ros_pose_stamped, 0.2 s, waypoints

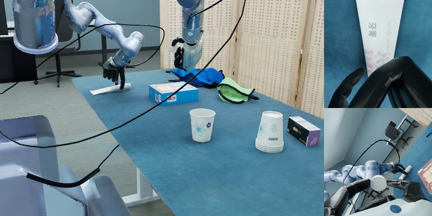R 433 1 230, -16 98 9, 52 16 -84, 26, tips 3 99 110, -8 123 142, -19 81 100, -37 87 96, -48 85 69. L 335 385 15, 25 2 -97, -12 99 -1, 46, tips 2 92 120, 15 130 145, 23 81 93, 34 84 74, 48 88 61. Camera -38 -1046 403, 36 88 -31, 93 -37 0
right_pose: {position: {x: 0.4327, y: 0.0009, z: 0.2304}, orientation: {x: -0.629, y: -0.244, z: -0.149, w: 0.723}}
right_gripper: {position: 0.0264}
right_thumb: {thumb_x: 0.0031, thumb_y: 0.0993, thumb_z: 0.1101}
right_index: {index_x: -0.0076, index_y: 0.1229, index_z: 0.1422}
right_middle: {middle_x: -0.0192, middle_y: 0.0810, middle_z: 0.1001}
right_ring: {ring_x: -0.0371, ring_y: 0.0872, ring_z: 0.0955}
right_little: {little_x: -0.0477, little_y: 0.0852, little_z: 0.0694}
left_pose: {position: {x: 0.3349, y: 0.3855, z: 0.0150}, orientation: {x: -0.059, y: 0.990, z: 0.004, w: 0.127}}
left_gripper: {position: 0.0461}
left_thumb: {thumb_x: 0.0022, thumb_y: 0.0921, thumb_z: 0.1204}
left_index: {index_x: 0.0155, index_y: 0.1302, index_z: 0.1451}
left_middle: {middle_x: 0.0232, middle_y: 0.0814, middle_z: 0.0927}
left_ring: {ring_x: 0.0338, ring_y: 0.0839, ring_z: 0.0741}
left_little: {little_x: 0.0477, little_y: 0.0878, little_z: 0.0607}

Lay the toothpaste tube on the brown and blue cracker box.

right_pose: {position: {x: 0.4325, y: 0.0011, z: 0.2304}, orientation: {x: -0.629, y: -0.244, z: -0.150, w: 0.723}}
right_gripper: {position: 0.0206}
right_thumb: {thumb_x: 0.0030, thumb_y: 0.0992, thumb_z: 0.1103}
left_pose: {position: {x: 0.3351, y: 0.3867, z: 0.0123}, orientation: {x: -0.058, y: 0.990, z: 0.006, w: 0.128}}
left_gripper: {position: 0.0525}
left_thumb: {thumb_x: 0.0022, thumb_y: 0.0923, thumb_z: 0.1202}
